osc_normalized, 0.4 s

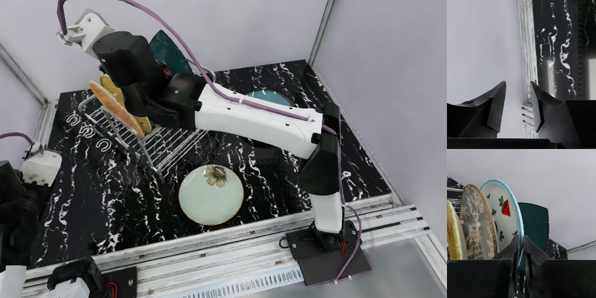R 375 84 388, 98 17 -9, 19 -81 56, 5. L 186 412 200, 72 43 -54, -7 -74 -67, 36. Camera -120 2 716, 56 -11 -82, -20 -98 0

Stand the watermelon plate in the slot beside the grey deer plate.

[-0.037, 0.037, -0.034, -0.030, -0.038, 0.010, 1.00, 0.000, 0.000, 0.000, 0.000, 0.000, 0.000, 0.18]
